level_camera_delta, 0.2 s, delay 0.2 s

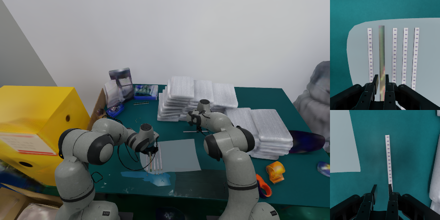R 270 1102 807, -1 100 3, 3 -3 100, 26. L -130 1110 582, 0 100 1, 100 0 10, 18. Camera 1153, -1 72 69, 100 1 0

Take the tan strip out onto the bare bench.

R497508510499495499500 L500500500500500500501
